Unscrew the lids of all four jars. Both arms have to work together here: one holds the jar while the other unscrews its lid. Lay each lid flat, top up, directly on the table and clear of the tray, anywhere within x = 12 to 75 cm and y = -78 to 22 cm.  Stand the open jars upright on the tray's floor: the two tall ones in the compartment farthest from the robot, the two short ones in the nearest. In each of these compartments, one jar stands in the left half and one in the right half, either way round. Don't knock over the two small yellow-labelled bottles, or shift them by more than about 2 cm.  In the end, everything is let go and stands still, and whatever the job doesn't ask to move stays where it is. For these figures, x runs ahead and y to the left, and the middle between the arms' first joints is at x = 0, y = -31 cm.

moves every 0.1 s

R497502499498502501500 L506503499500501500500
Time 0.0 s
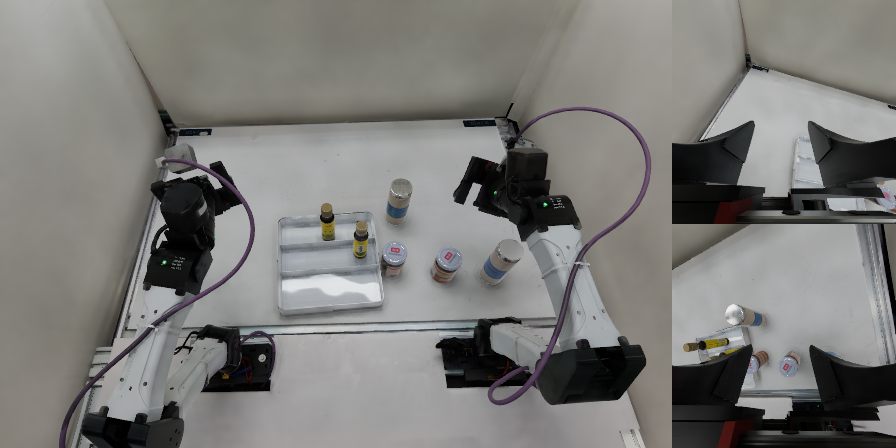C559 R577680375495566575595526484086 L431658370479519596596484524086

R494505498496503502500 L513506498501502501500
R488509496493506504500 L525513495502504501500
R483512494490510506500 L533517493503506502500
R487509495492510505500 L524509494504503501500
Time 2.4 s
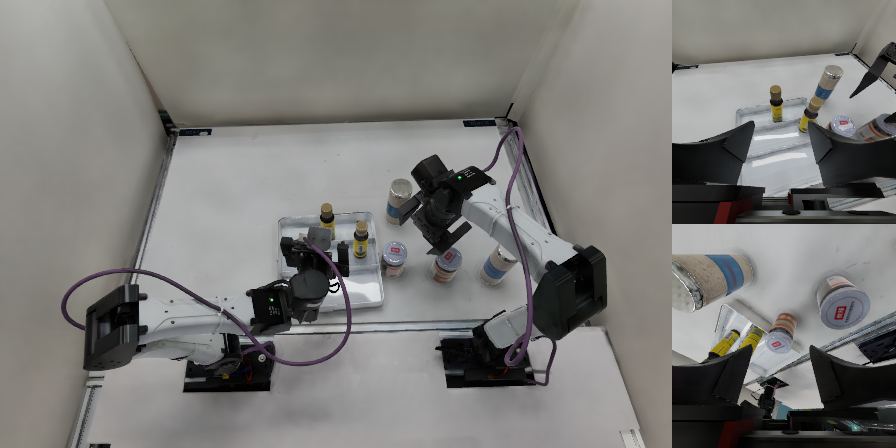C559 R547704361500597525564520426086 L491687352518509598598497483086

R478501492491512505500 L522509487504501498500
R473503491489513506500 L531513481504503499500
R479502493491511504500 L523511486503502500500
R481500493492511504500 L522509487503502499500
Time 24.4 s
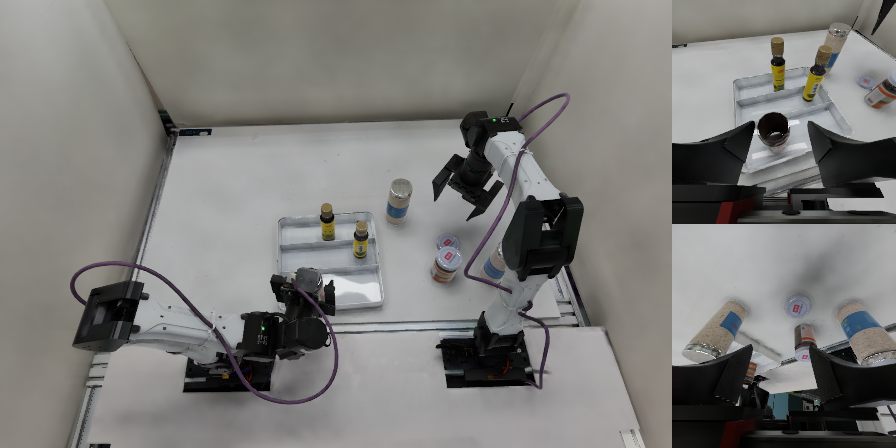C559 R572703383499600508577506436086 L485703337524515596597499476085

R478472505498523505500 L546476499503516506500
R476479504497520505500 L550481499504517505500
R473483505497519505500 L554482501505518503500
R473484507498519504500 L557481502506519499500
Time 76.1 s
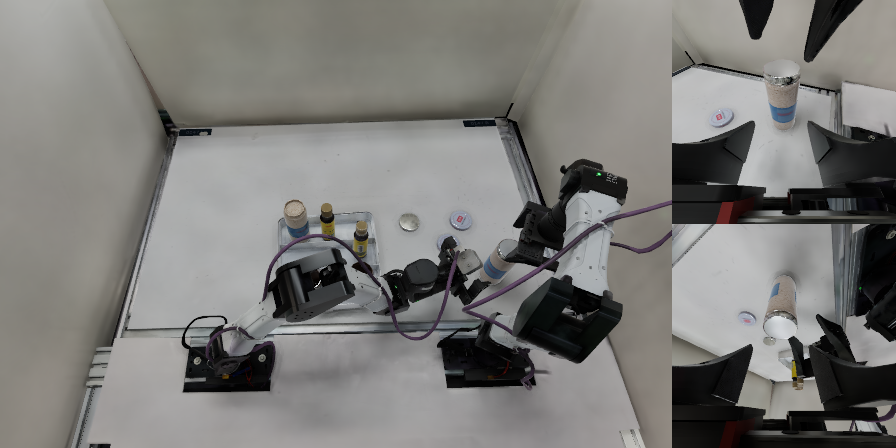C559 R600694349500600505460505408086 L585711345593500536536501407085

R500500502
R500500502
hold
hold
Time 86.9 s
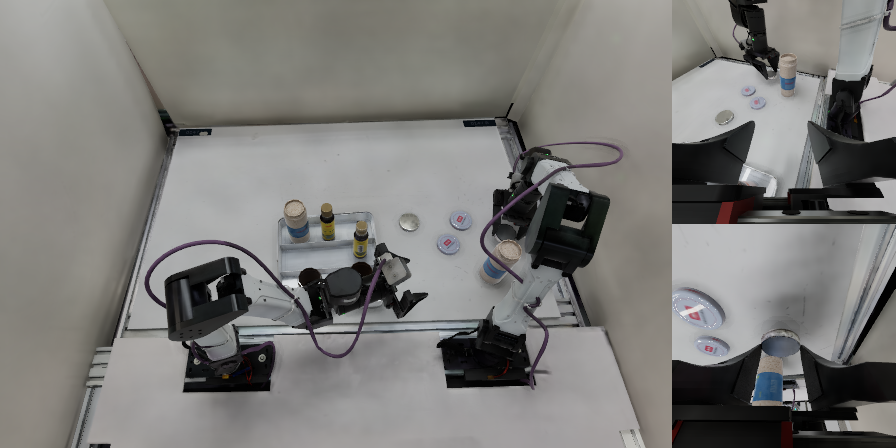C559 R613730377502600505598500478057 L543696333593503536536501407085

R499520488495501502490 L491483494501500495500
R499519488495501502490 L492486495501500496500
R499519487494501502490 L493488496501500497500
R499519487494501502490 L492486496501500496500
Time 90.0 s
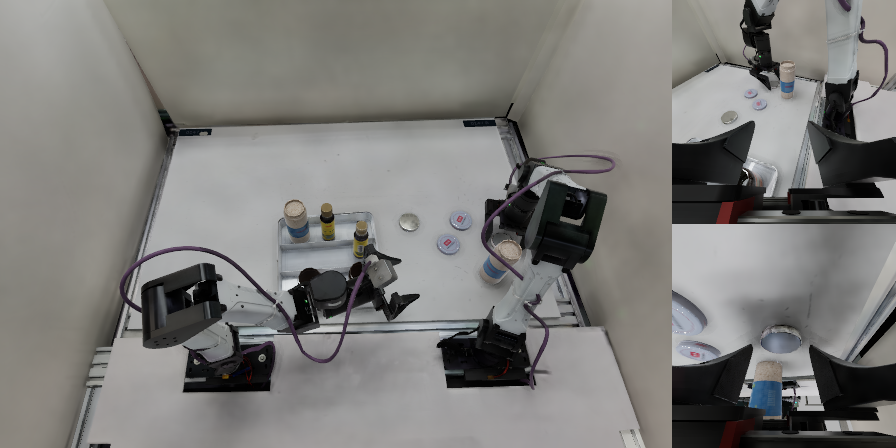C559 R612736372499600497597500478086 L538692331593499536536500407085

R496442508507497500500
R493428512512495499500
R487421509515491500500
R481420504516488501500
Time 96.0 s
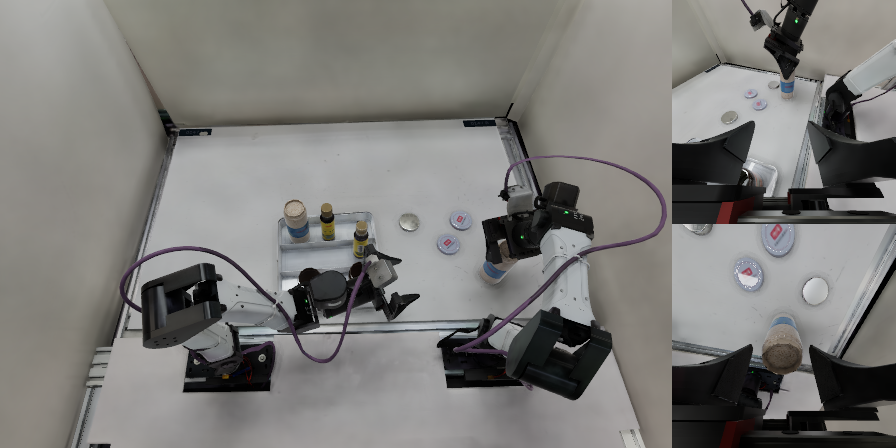C559 R599708353489590543597500524086 L538692331593499536536500407085

R503505498
R502505497
R502505498
R501503498
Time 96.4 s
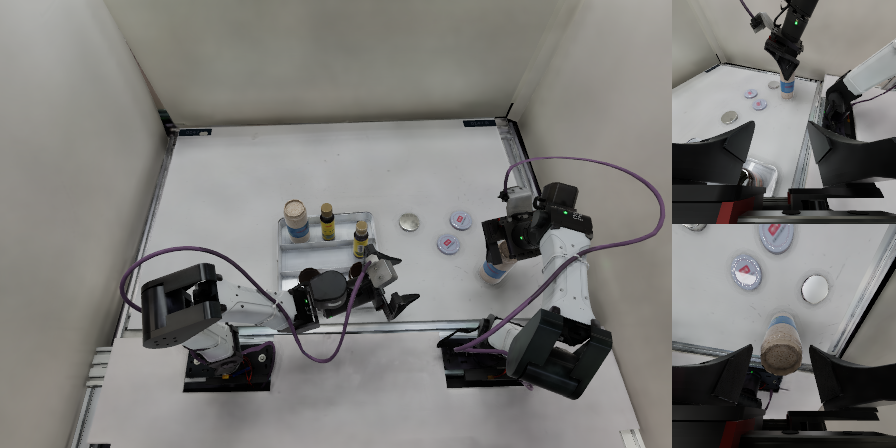C559 R599709352491590542597499523086 L538692331593499536536500407085

R501502499
hold
hold
R500500500500500500460
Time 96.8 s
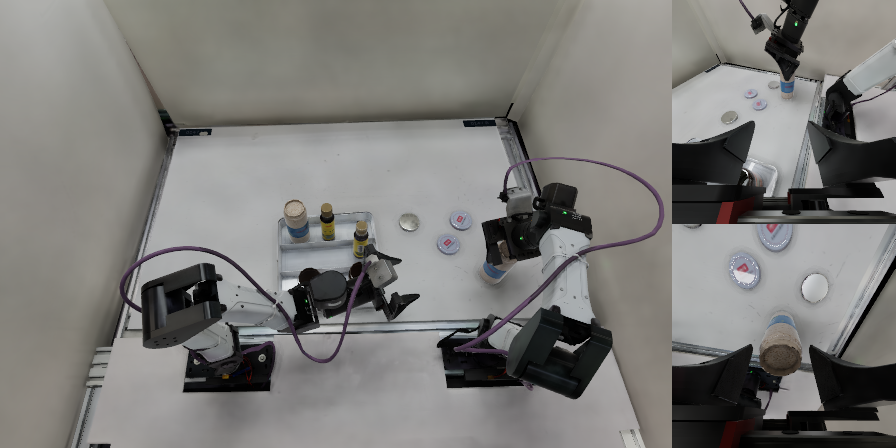C559 R600709352491591541597499523080 L538692331593499536536500407085

R500500500500500501460
R500499500500500501460
R499499500500499501460
R499499500500499501460
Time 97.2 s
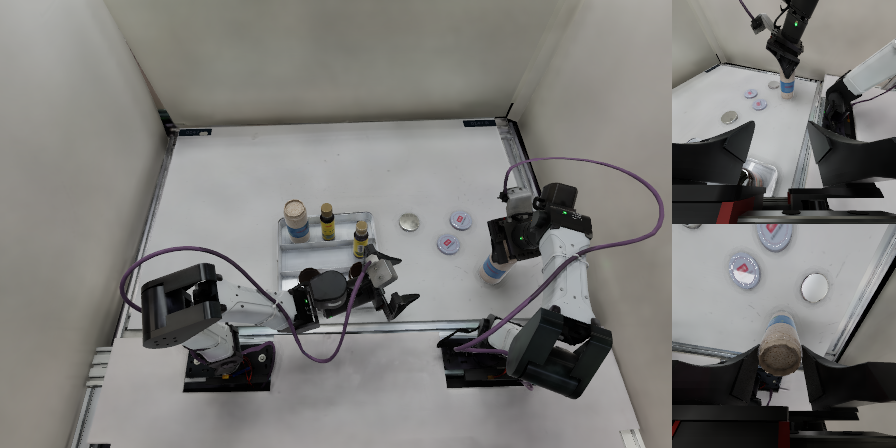C559 R600709352491591541597499523059 L538692331593499536536500407085

R499499500500499500460
R499494500
R499489500
R499479500
R499470500
R500466500
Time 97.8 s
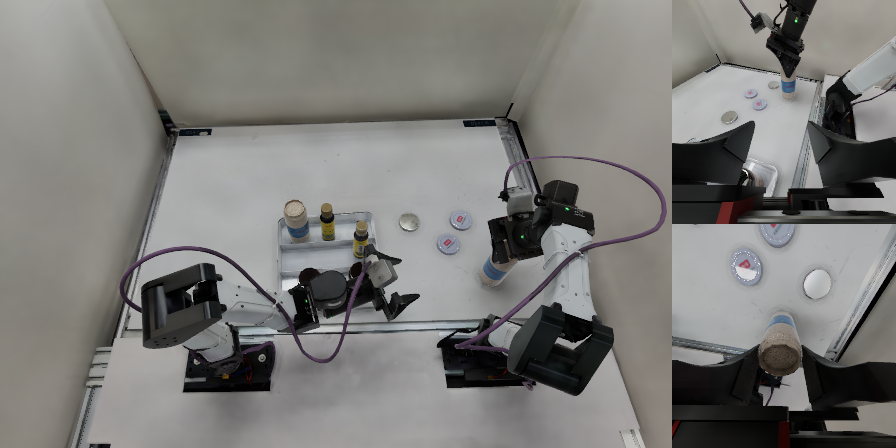C559 R599707351490592538597501523059 L538692331593499536536500407085

R501465503504500499490
R500474503504500499490
R500481502503499500490
R500485502503499499490
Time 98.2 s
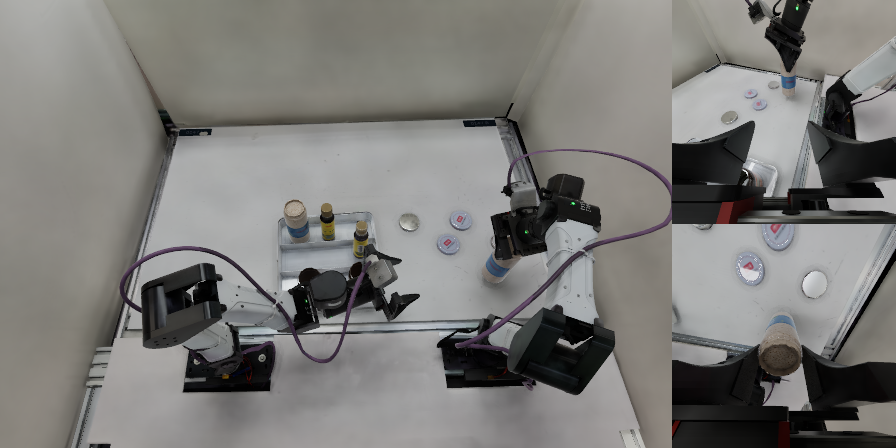C559 R599703351490592538597501523059 L538692331593499536536500407085

R501485504504499499490
R501484506505499499490
R502484506505500499490
R501486506505499499490
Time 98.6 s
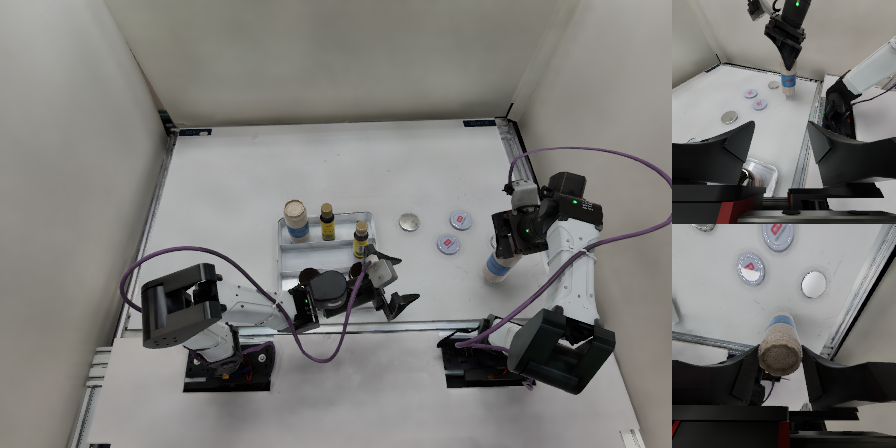C559 R599701352490592539597500523059 L538692331593499536536500407085

R500491504503499499490
R499496501
R499498500
hold
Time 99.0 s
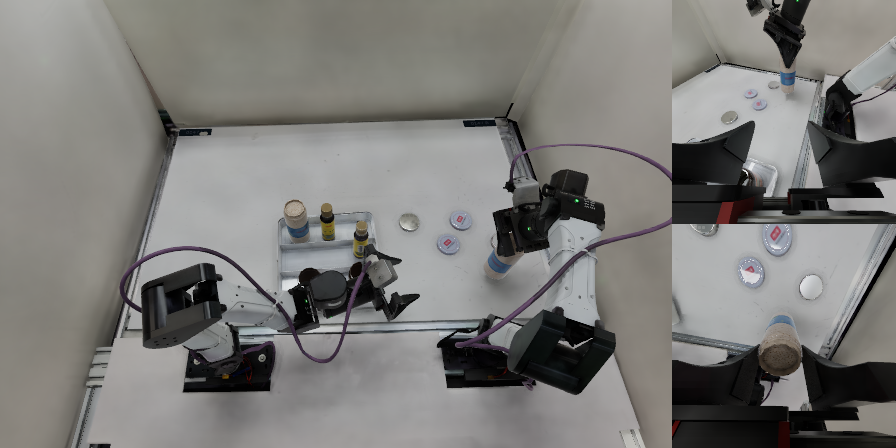C559 R599700352491591540597500524059 L538692331593499536536500407085

hold
R499499501
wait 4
R495498505
R489495509500499501490
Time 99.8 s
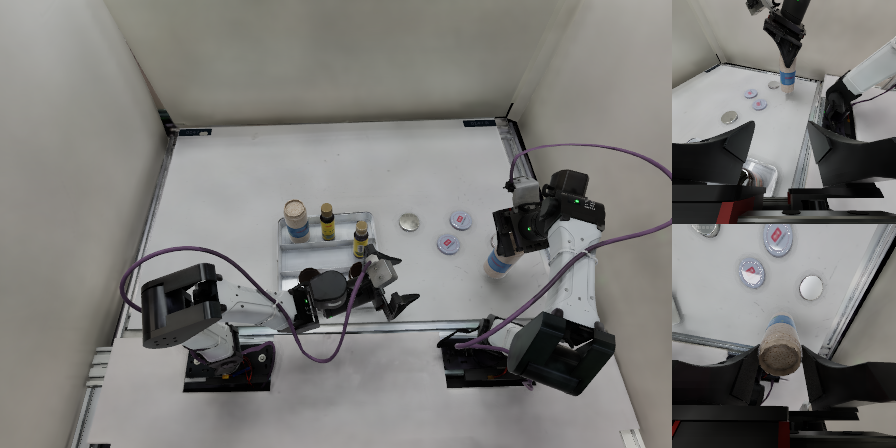C559 R599699352490591541597499525059 L538692331593499536536500407085

R477491517
R470490522499499501490
R475494518
R476495518497503500490
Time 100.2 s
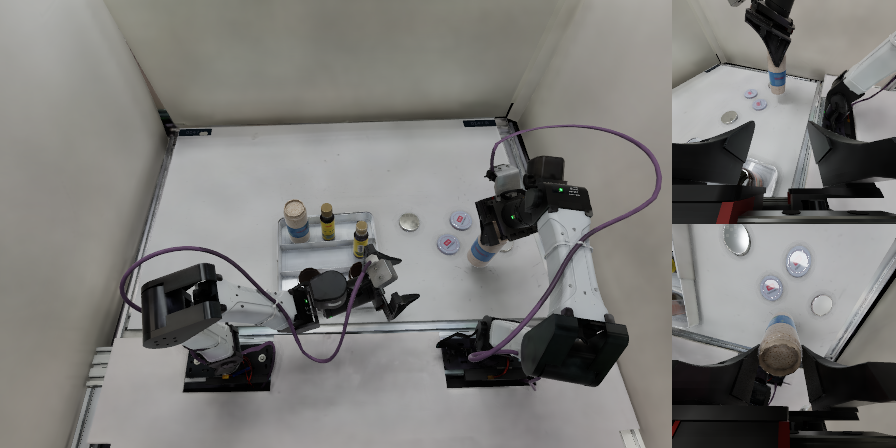C559 R588695358485590541595502532059 L538692331593499536536500407085

R476495519497505499490
R470492523497503498490
R478495518498504498490
R480496518498505498490
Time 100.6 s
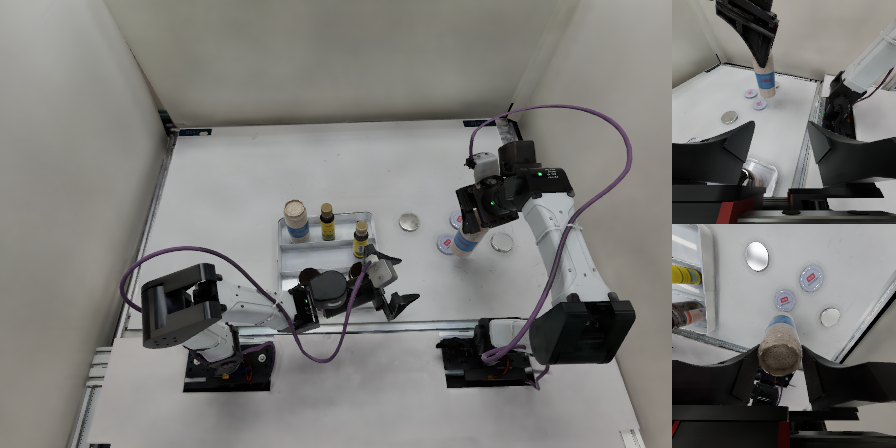C559 R578692363482590539594503534059 L538692331593499536536500407085

R479496518498505497490
R471494523498504497490
R477496518499504498490
R477497516499505497490
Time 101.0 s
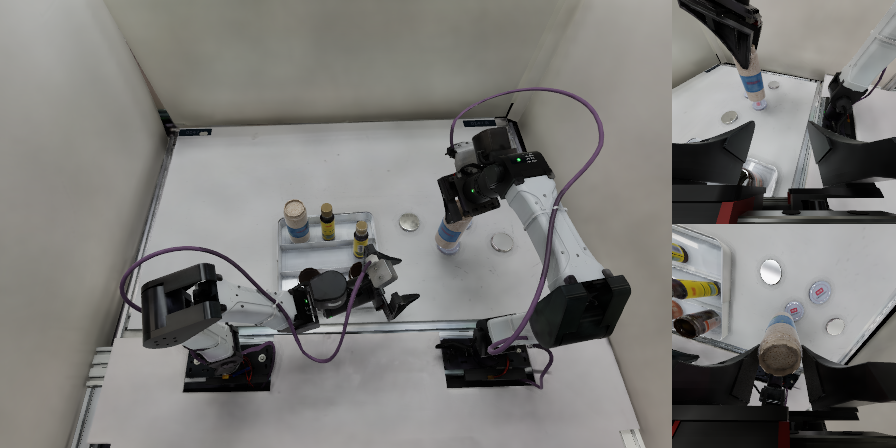C559 R569690369482591538593504536059 L538692331593499536536500407085

R476497517499505497490
R469494522499503496490
R476497518500503497490
R477499516500504497490
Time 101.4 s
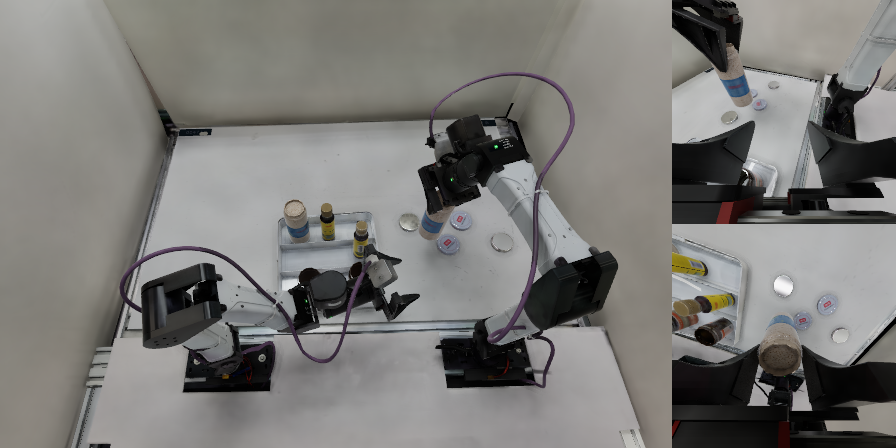C559 R558687374481591537593504538059 L538692331593499536536500407085

R477499515499505496490
R468496521500504496490
R475499518500503497490
R476501516500504496490
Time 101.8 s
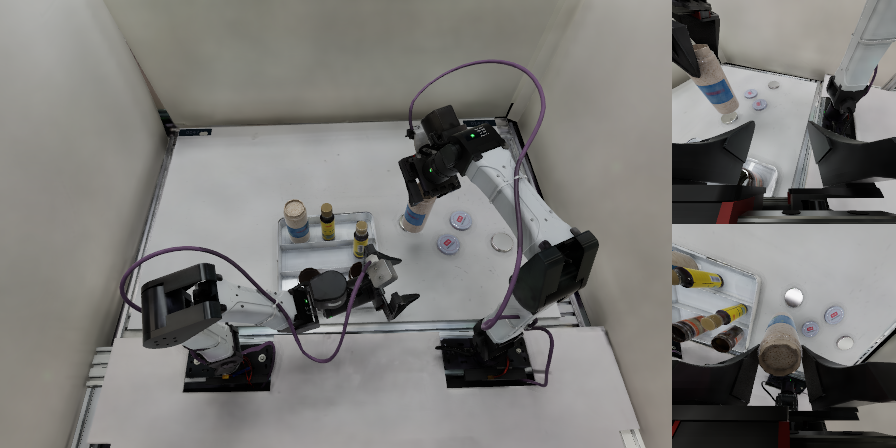C559 R548686378480591536592505539059 L538692331593499536536500407085

R476501514500504496490
R467499519501503495490
R473501515501503496490
R474504513501504496490
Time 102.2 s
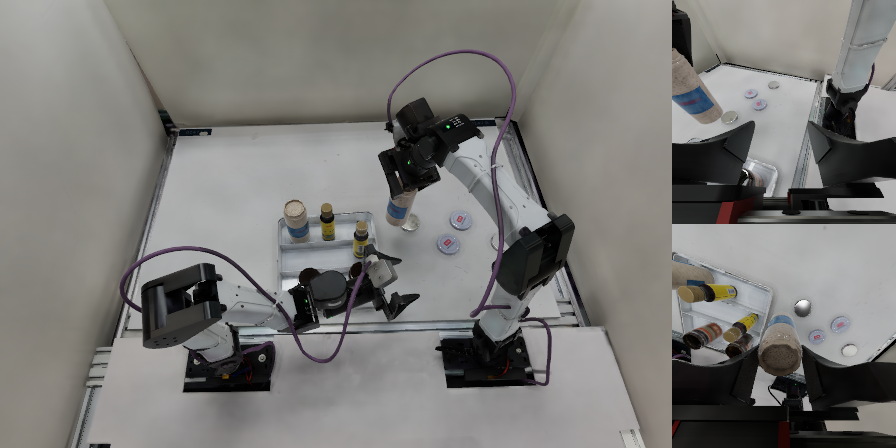C559 R537684383479591536591505541059 L538692331593499536536500407085

R475505512501504496490
R468504515502504495490
R473504513502503496490
R473508509501504496490
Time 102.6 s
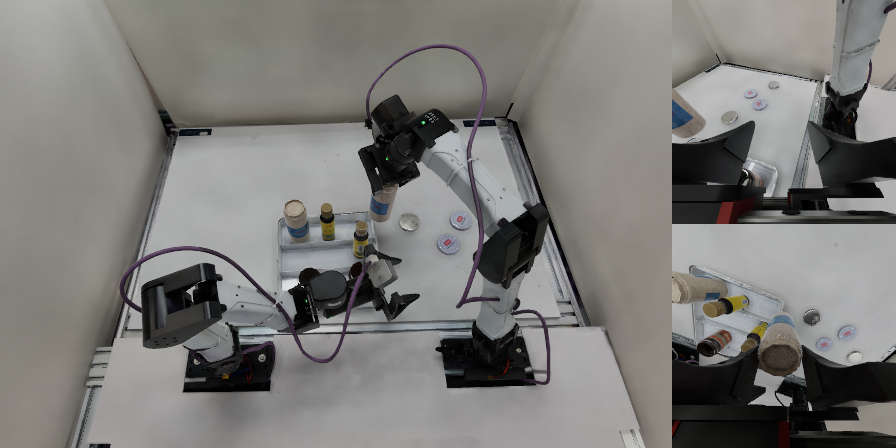C559 R526685385479591537591504542059 L538692331593499536536500407085

R475511506501504496490
R474510508502504496490
R475514504502504496490
R481516501502504496490
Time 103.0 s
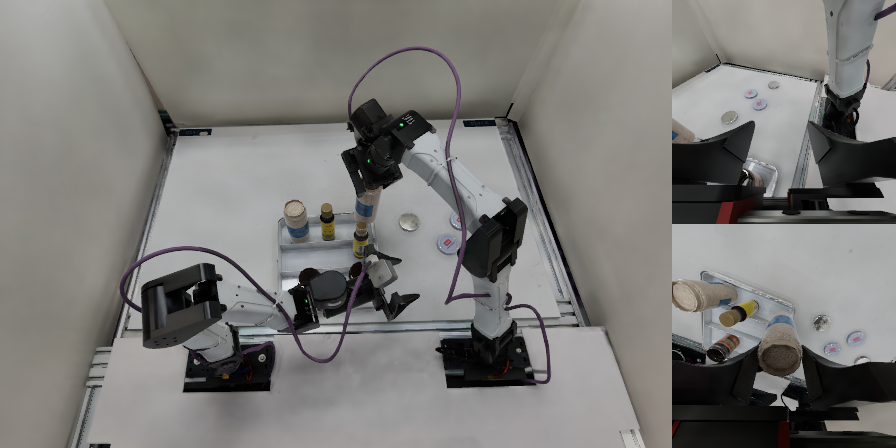C559 R517687385479591536590504543059 L538692331593499536536500407085

R488516500502505496490
R491514502503505496490
R493516504503505496490
R495518505503505496490
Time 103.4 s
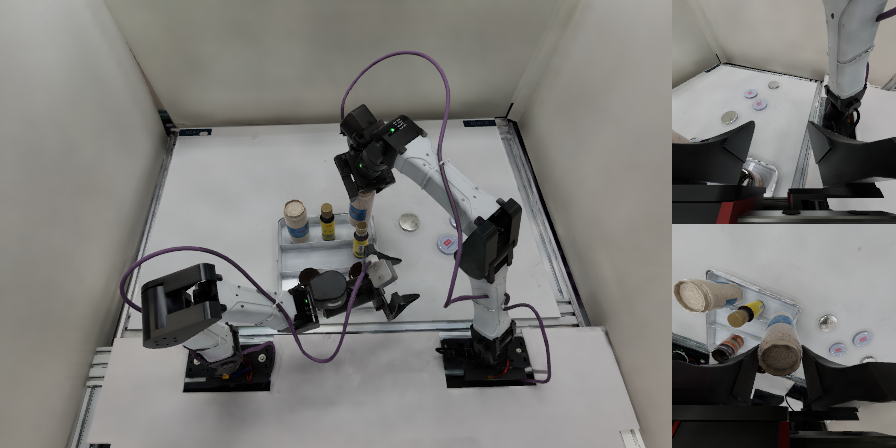C559 R513688384479591536591505542059 L538692331593499536536500407085

R496520504503504496490
R497521503502504495490
R497520502502504495490
R496516503503504496490
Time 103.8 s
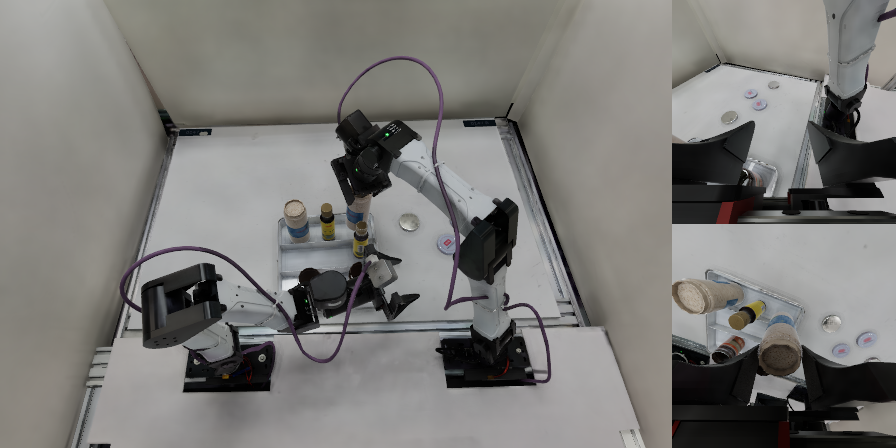C559 R511690383479591536591504542059 L538692331593499536536500407085

R498516504503504496490
R501515505503504496490
R503513506503504496490
R504512506503504496490
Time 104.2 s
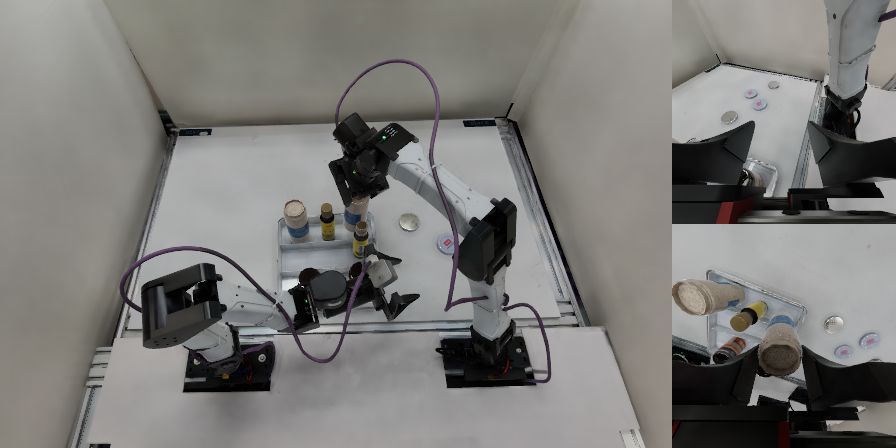C559 R510692382479591536591504542059 L538692331593499536536500407085

R504511506503504496490
R504511505503504496490
R504508504502503496490
R502504503502502497490
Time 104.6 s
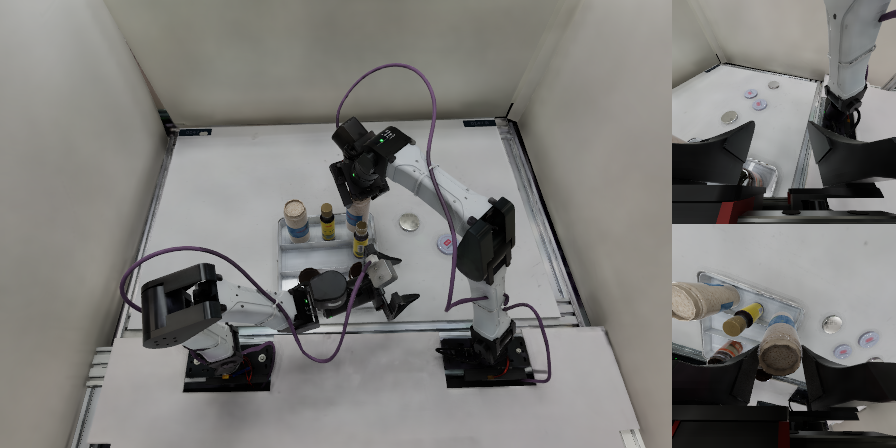C559 R511694383483591538592501539059 L538692331593499536536500407085

R500500503
hold
hold
hold
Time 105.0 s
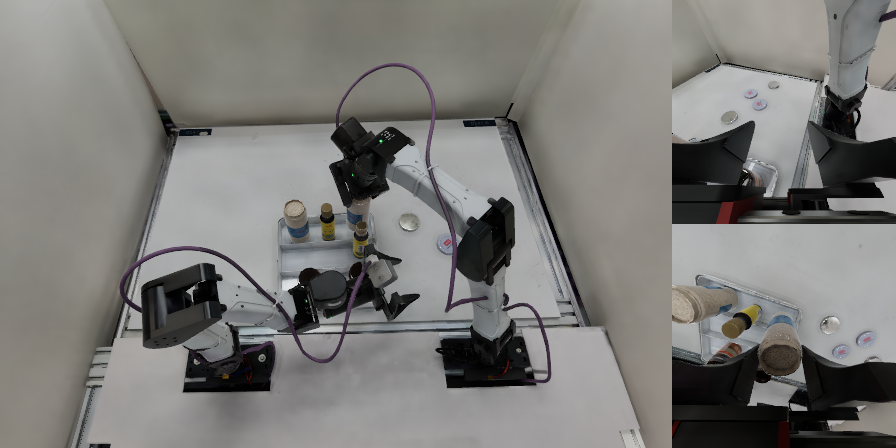C559 R511694384484591539592500539059 L538692331593499536536500407085

hold
hold
hold
R500498500
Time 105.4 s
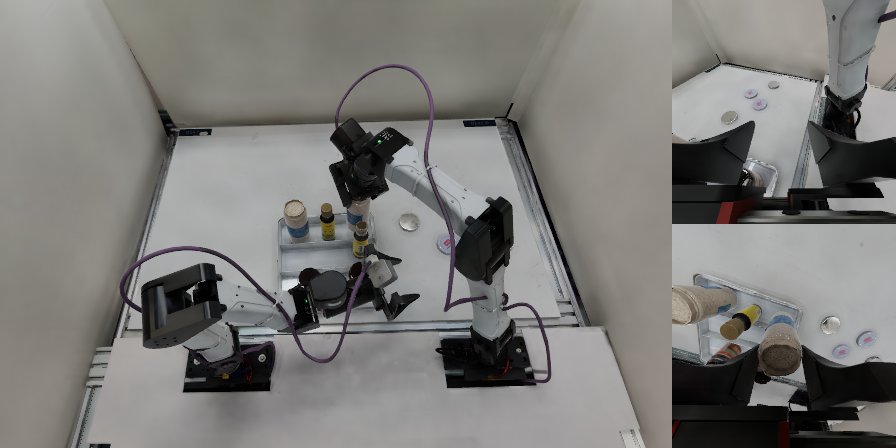C559 R511695384484591539592499539059 L538691331593499536536500407085

R500497499
R500497499
R500504500
R500512500
R500520500
R501526499
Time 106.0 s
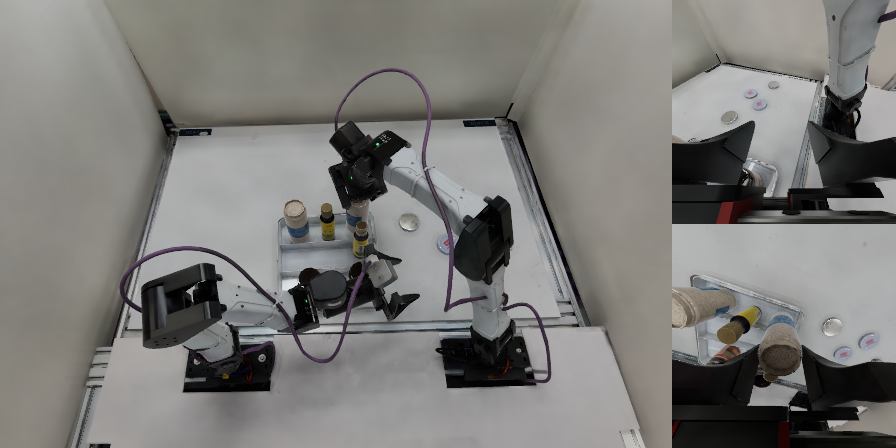C559 R511699384485591538592499539059 L538691331593499536536500407085

R502522498
R500512500
R499506501503500503490
R500504501503500503490
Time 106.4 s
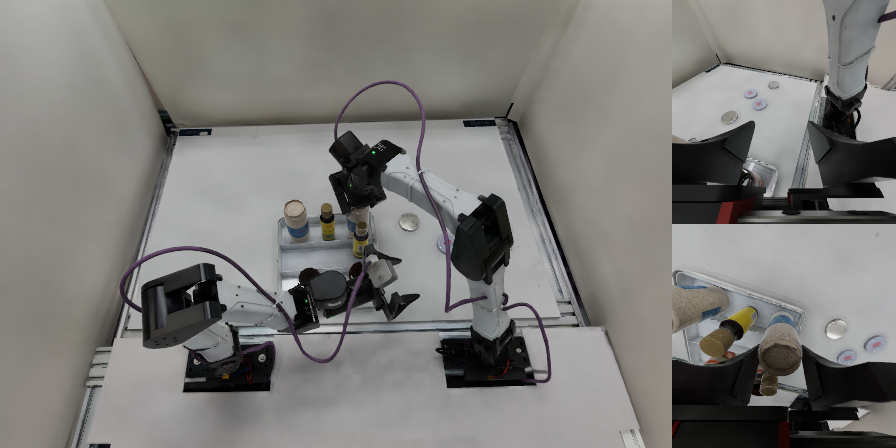C559 R511705384486592537592499539059 L538691331593499536536500407085

R501505499502500503490
R502503498
R502502498
R502505498
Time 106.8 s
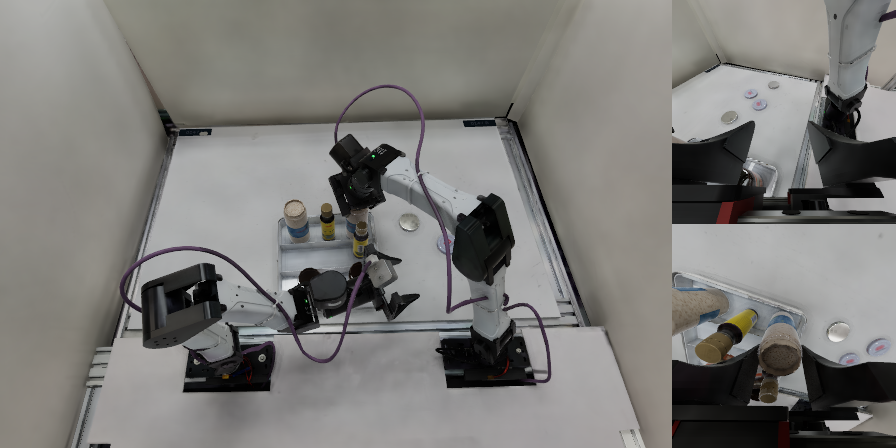C559 R511707385485591538592499539059 L538691331593499536536500407085

R503506497
R503506497
R502505497
R502505498
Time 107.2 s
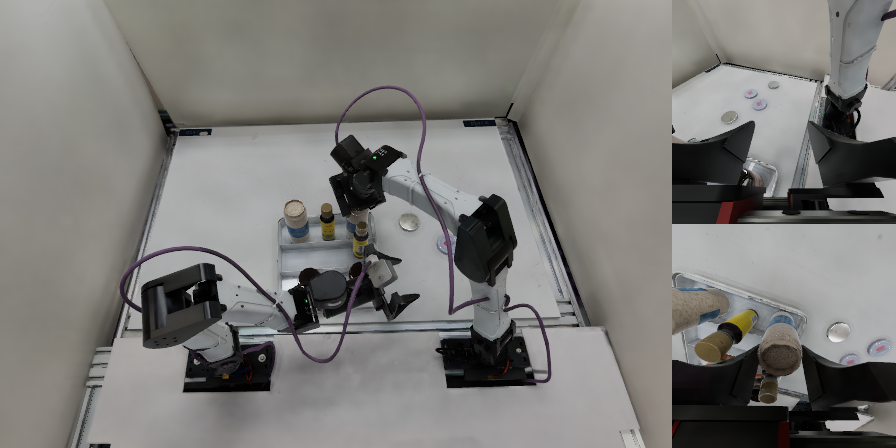C559 R511707385484591539592500539059 L538691331593499536536500407085

R502505498
R502505498
R502505498
R501505499
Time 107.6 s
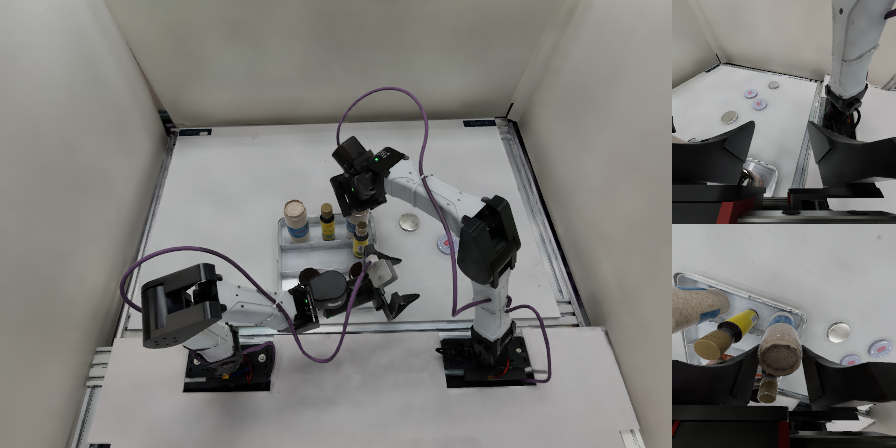C559 R511707384483590540592500539059 L538691331593499536536500407085

R501505499
R501505499
R501505499
R500505498
R500505498
R500505498
R501505499
R501504498
R501504498
R501504498499500499520
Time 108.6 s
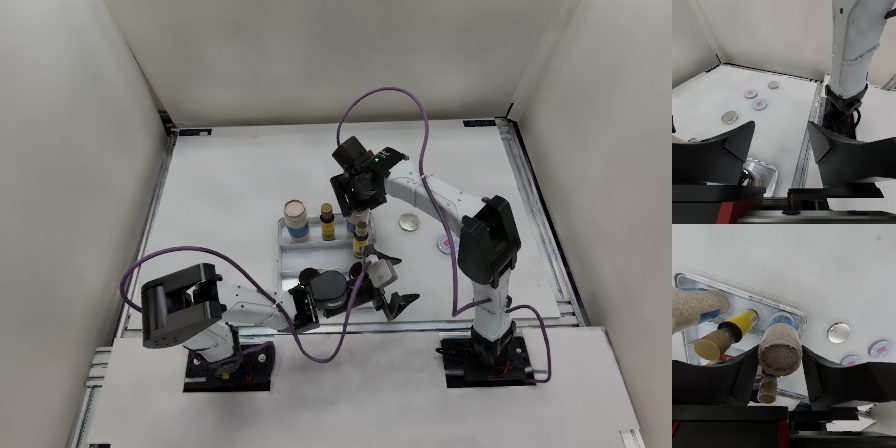C559 R511707384483590540592500539059 L538691331593499536536500407085

R501504499499500499520
R501504498499500499519
hold
R501496500
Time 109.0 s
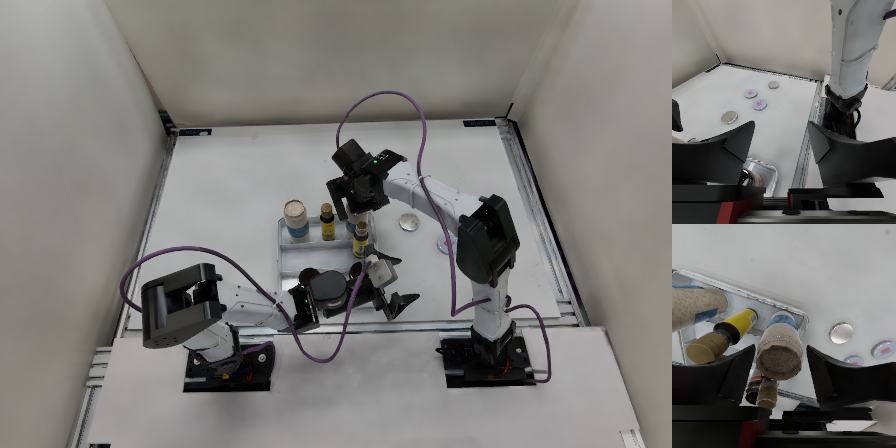C559 R511709384483591539592501539077 L538691331593499536536500407085

R501495500
R501495500
R502489497
R503483495
R506470489
R507456485
R505441485502500502509
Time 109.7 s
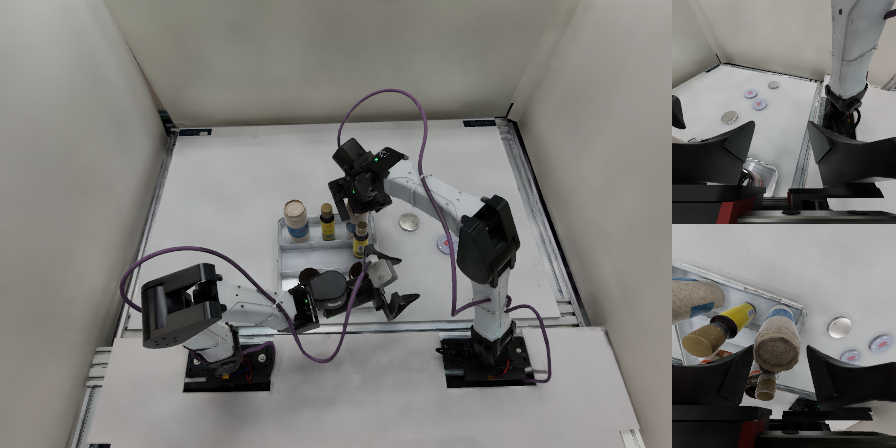C559 R513706382485592536592500538078 L538691331593499536536500407085

R504432485503500503509
R504440486503500502507
R507456484
R509474484
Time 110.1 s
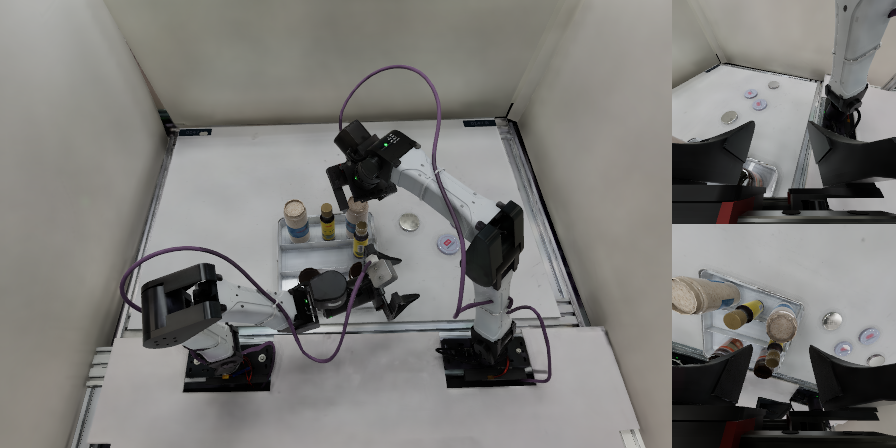C559 R513693380483591539592501538086 L538691331593499536536500407085

R507484488
R504485492
R502484495
R501483496503500501500
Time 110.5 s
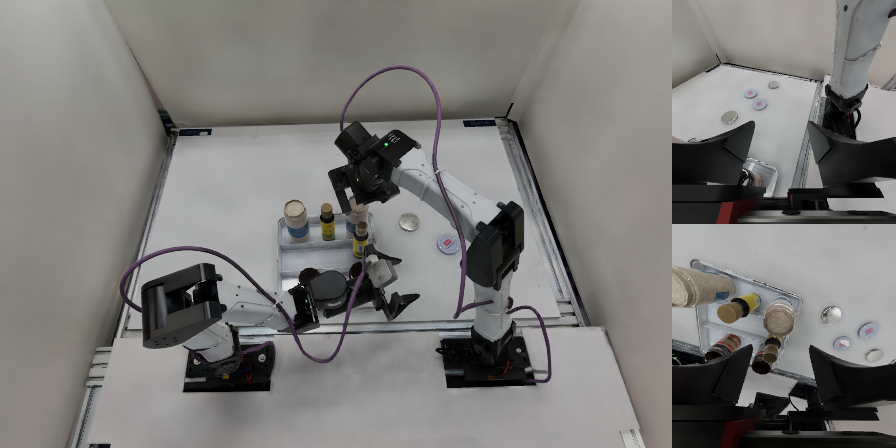C559 R514693378485592536592500538086 L538691331593499536536500407085

R500483497503500501500
R500484497503500501500
R501487499503500501500
R502493500
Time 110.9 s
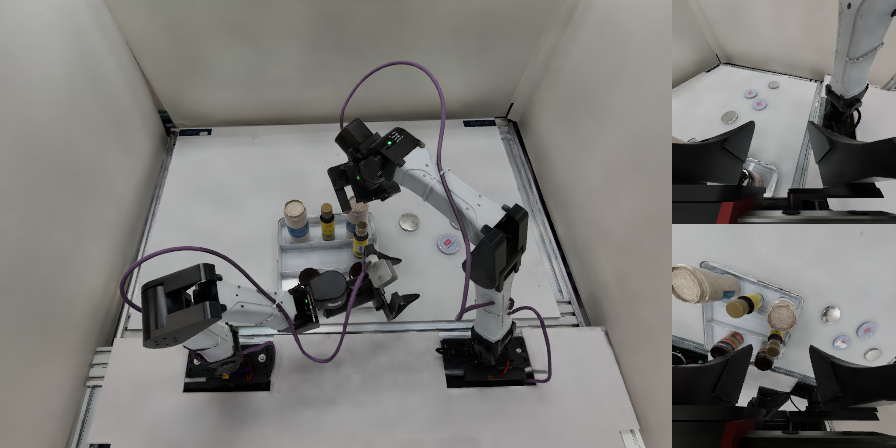C559 R514689377483591538592501539086 L538691331593499536536500407085

R502498501
R501502502
R500503501
R500503501
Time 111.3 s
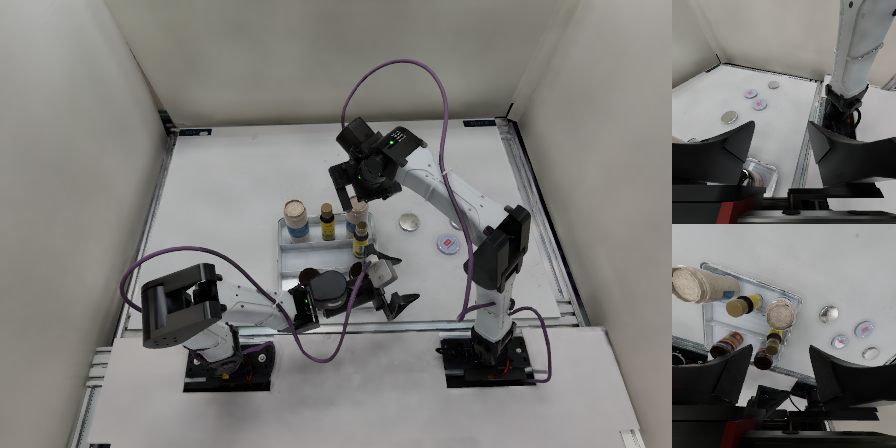C559 R514688377483590539592500539086 L538691331593499536536500407085

R499503501
R499503501
R499503501
R499503501
R499503501
R499503501
R499503501
R499503501
R499503501
R499503501
R499503501
R500502501
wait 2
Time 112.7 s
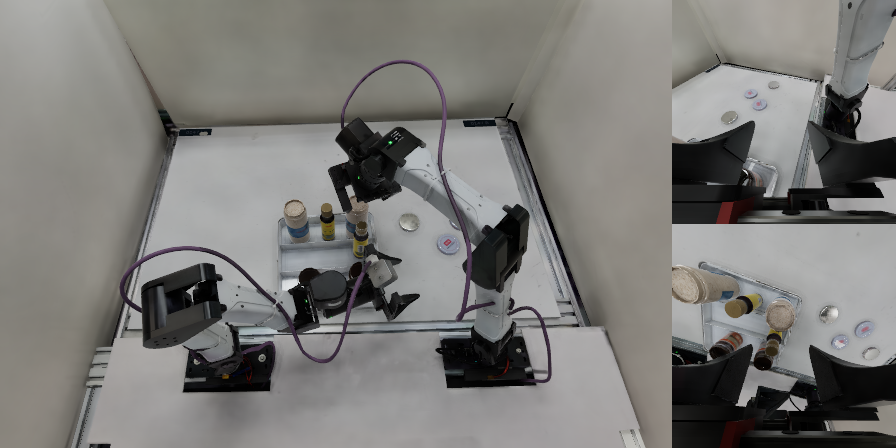C559 R514688377484591539592500539086 L538691331593499536536500407085

hold
hold
hold
hold
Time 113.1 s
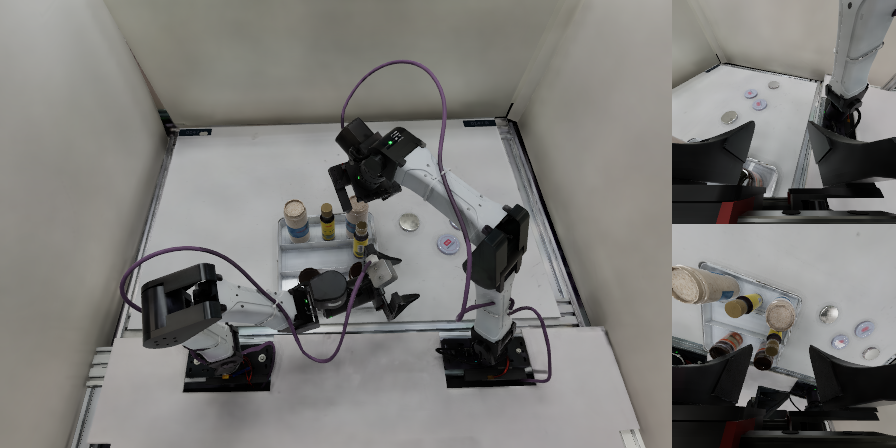C559 R514688377484591539592500539086 L538691331593499536536500407085

done
